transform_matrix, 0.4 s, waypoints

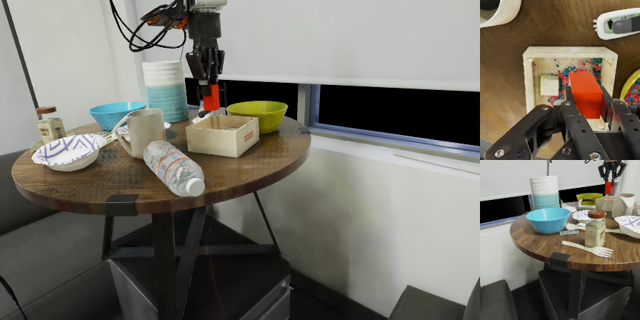R 623 -109 137, 0 0 -100, 98 20 0, 29. Camera 93 -595 238, 74 56 -37, 59 -81 -5
matrix: -0.200 0.980 0.004 0.623 0.980 0.200 0.000 -0.109 -0.001 0.004 -1.000 0.137; gripper: 0.029

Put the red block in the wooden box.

matrix: -0.199 0.980 0.000 0.628 0.980 0.199 0.002 -0.110 0.002 0.000 -1.000 0.122; gripper: 0.000
